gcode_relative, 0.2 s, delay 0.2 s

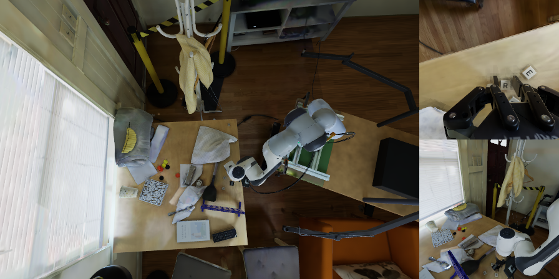R 379 461 17, 0 -1 -100, -14 99 -1, 32. Camera 494 621 1552, 8 -23 -97, -94 -34 0

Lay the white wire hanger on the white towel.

G91 G1 X0.2 Y-26.1 Z31.9 A3.0 B-0.4 C-1.1 S36.1
